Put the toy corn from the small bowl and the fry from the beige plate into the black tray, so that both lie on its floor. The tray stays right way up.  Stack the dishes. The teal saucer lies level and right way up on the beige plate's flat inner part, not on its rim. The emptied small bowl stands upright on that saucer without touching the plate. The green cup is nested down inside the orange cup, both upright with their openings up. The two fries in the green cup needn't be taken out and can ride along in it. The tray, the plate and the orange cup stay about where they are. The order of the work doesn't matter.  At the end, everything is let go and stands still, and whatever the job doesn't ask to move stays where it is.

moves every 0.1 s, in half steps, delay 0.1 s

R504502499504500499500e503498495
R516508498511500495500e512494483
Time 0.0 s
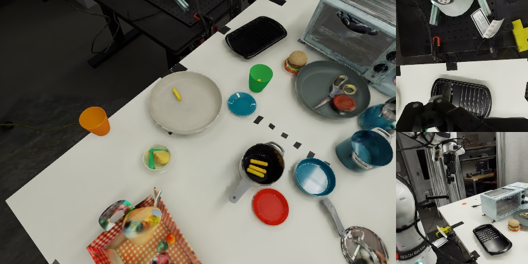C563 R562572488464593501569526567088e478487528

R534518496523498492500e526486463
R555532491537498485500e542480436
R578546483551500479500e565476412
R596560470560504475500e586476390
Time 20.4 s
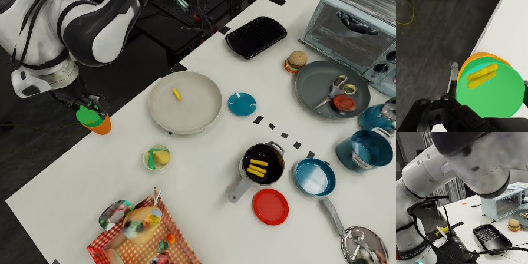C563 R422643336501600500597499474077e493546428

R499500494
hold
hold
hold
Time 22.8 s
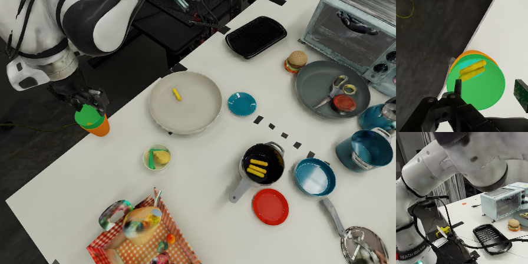C563 R427636335500600498598499479062e497541430

R567488562504478501483
R561492565504476501492
R562490567504474501500
R571488571502470501500
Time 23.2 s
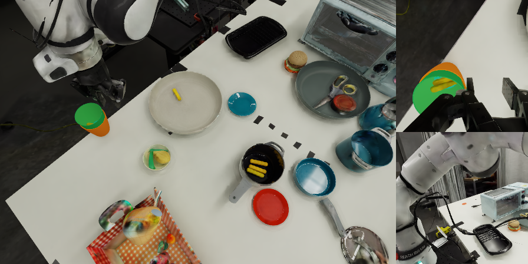C563 R439635341501600498600499491040e508533434

R555486557502478501500
R562484559502476501500
R564486560502474501500
R572486567502470501500
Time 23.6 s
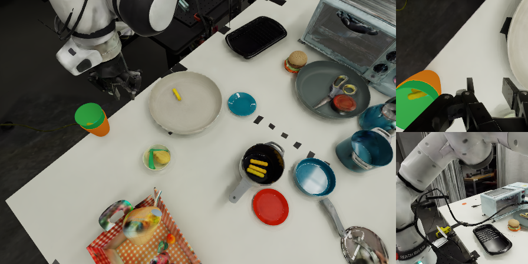C563 R449635347501600499600499503040e516528439

R555486555502476501500
R559488556502476501500
R561490557502472501500
R569492561502468501500
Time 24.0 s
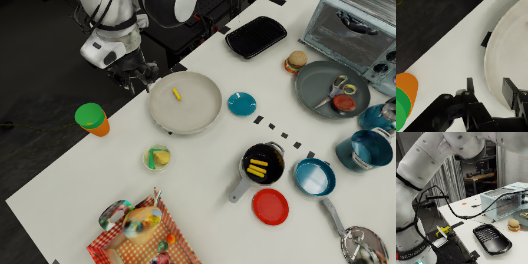C563 R459636353501600499599499515040e522523444

R552488551500476502500
R556494552500476502500
R558498554500474500500
R566504558500470500500
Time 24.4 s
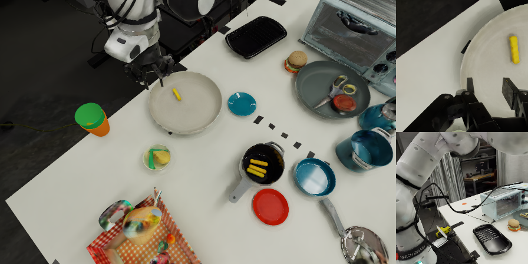C563 R469637359500600499596500527040e527519450

R549500548500476500500
R545510540500478500500
R537518534500478500500
R534522531500480500500
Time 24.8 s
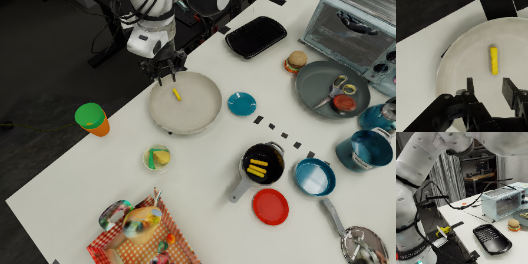C563 R477640365500600500593500538040e531516454

R529520526500482500500
R521520518500486498500
R515516511498490499500
R509514504497494497500
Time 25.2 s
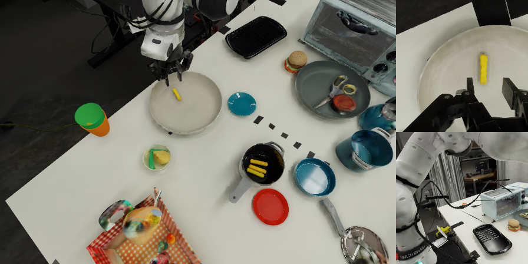C563 R481644368499600501589500545040e532516456

R504512501
R502510500
R499512496
R497514495
